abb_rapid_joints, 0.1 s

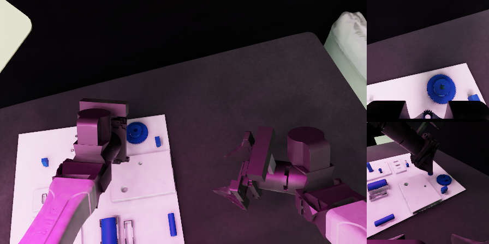R joints -4 79 38 2 -49 -32, 335 -159 108, 56 72 -42, 79 -61 0, 73. L joints -22 122 86 -8 1 0, 499 42 51, 67 -29 -69, -39 -92 1, 13. Camera 158 -2 769, 44 -15 -89, -32 -95 1
T_ROB_R: MoveAbsJ [-3.8,78.9,38.3,1.5,-49.0,-31.8], vmax, fine, tool0;
T_ROB_R: g_MoveTo 73.4;
T_ROB_L: MoveAbsJ [-22.4,121.8,86.3,-7.9,0.6,0.1], vmax, fine, tool0;
T_ROB_L: g_MoveTo 12.7;

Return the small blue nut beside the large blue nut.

T_ROB_R: g_MoveTo 74.0;
T_ROB_L: MoveAbsJ [-22.5,124.4,86.5,-7.7,0.2,0.5], vmax, fine, tool0;
T_ROB_L: g_MoveTo 0.0;
